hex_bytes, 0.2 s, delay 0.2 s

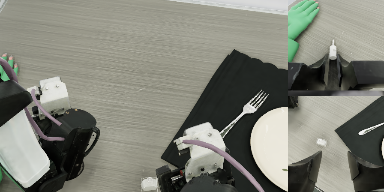R 73 618 274, -30 48 82, 93 -3 36, 59. L -193 699 457, -34 27 90, 94 2 35, 15. Camera 717, 0 81 59, 100 0 0

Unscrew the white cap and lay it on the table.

8028058048008008005527F77FD80280A80F7FA9FF
